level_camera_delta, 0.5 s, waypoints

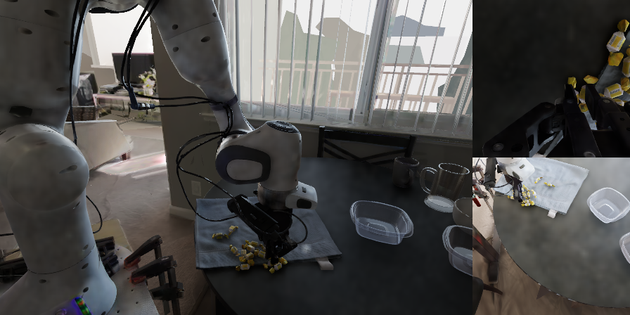R 93 498 522, -1 100 0, -56 0 83, 18. Camera 557, 0 40 92, 100 0 0

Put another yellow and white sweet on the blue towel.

R502525497499501499500
